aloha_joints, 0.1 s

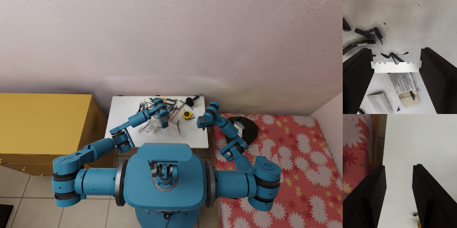R joints 139 -88 44 94 43 -124 49, 426 -256 94, 0 0 -100, -19 98 0, 24. L joints -127 -107 151 -72 -26 101 -2, 480 46 45, 2 -5 -100, -90 -43 1, 41. Camera -123 -19 1274, 49 0 -87, 2 -100 1
[-2.219, -1.871, 2.638, -1.258, -0.448, 1.763, -0.028, 0.57, 2.427, -1.532, 0.772, 1.646, 0.743, -2.162, 0.851, 0.33]

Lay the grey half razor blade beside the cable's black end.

[-2.293, -1.914, 2.696, -1.104, -0.515, 1.609, 0.343, 0.52, 2.430, -1.529, 0.773, 1.642, 0.746, -2.164, 0.847, 0.32]
